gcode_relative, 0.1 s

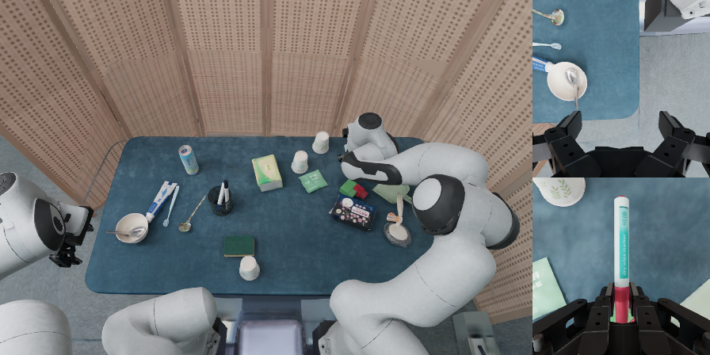R 638 -309 98, 19 -7 -98, 10 -99 9, 16. L 187 519 310, 1 -1 -100, -100 1 -1, 85. Camera -98 -4 1145, 53 3 -85, 4 -100 -1

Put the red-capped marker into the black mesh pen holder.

T1 G91 G1 X-3.9 Y17.9 Z14.9 A-2.1 B1.3 C5.5 S0.0
